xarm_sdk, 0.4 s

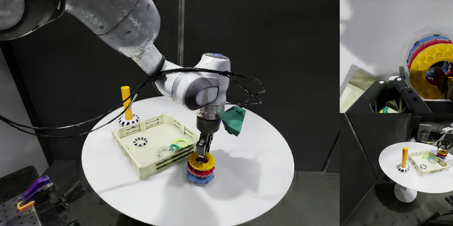R 644 -185 71, 1 1 -100, -94 -35 -2, 47. Camera 187 -489 531, 60 64 -48, 72 -69 0
arm.set_servo_cartesian([643.6, -185.0, 71.2, -179.0, 0.5, -69.7])
arm.set_gripper_position(453)

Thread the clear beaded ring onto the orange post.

arm.set_servo_cartesian([638.9, -177.5, 93.6, -178.7, -2.3, -69.3])
arm.set_gripper_position(455)
